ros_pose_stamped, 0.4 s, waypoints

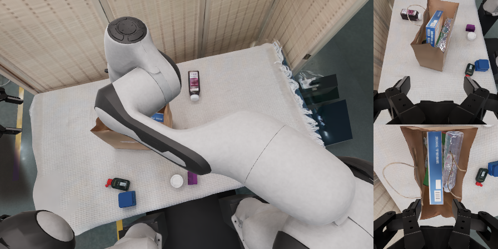R 469 140 392, 7 25 -97, -97 26 0, 50. L 462 444 441, 0 -57 -82, -100 0 0, 85. Camera 153 12 1008, 30 -7 -95, -21 -98 0
right_pose: {position: {x: 0.4690, y: 0.1398, z: 0.3920}, orientation: {x: -0.603, y: 0.787, z: 0.080, w: 0.104}}
right_gripper: {position: 0.0502}
left_pose: {position: {x: 0.4625, y: 0.4442, z: 0.4414}, orientation: {x: 0.675, y: -0.674, z: 0.211, w: 0.213}}
left_gripper: {position: 0.0850}

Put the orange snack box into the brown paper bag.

right_pose: {position: {x: 0.4701, y: 0.1410, z: 0.3953}, orientation: {x: -0.604, y: 0.786, z: 0.078, w: 0.105}}
right_gripper: {position: 0.0501}
left_pose: {position: {x: 0.4624, y: 0.4440, z: 0.4415}, orientation: {x: 0.675, y: -0.674, z: 0.212, w: 0.213}}
